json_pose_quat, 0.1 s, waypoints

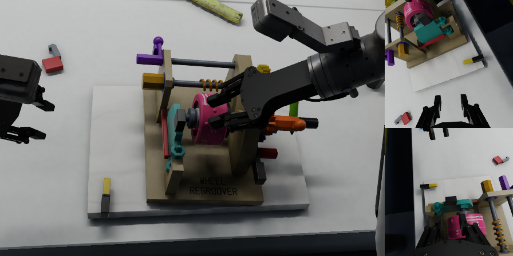R 417 5 180, 7 76 -65, 99 -10 -2, 29. L 423 239 148, 6 -70 -71, -90 27 -34, 33. Camera 2 203 750, 55 -23 -81, -12 -97 19
{"right": {"position": [0.417, 0.005, 0.180], "rotation": [0.287, -0.676, -0.606, -0.307], "gripper": 0.029}, "left": {"position": [0.423, 0.239, 0.148], "rotation": [0.181, 0.503, -0.775, 0.337], "gripper": 0.033}}

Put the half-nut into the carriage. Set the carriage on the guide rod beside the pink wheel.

{"right": {"position": [0.404, -0.079, 0.195], "rotation": [0.291, -0.666, -0.615, -0.306], "gripper": 0.028}, "left": {"position": [0.431, 0.330, 0.154], "rotation": [0.068, 0.408, -0.875, 0.253], "gripper": 0.034}}
